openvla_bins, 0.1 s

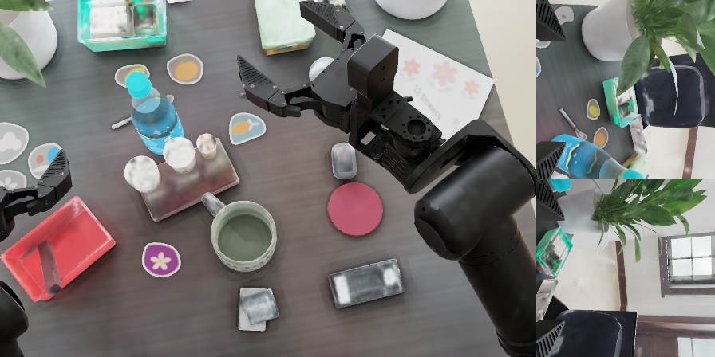R -8 -195 776, -70 -60 39, 71 -67 23, 108. L -328 -48 823, 15 -61 78, 98 17 -6, 108. Camera 967, 0 -27 -96

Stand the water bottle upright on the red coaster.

109 145 128 127 130 110 255 128 128 128 128 128 128 255
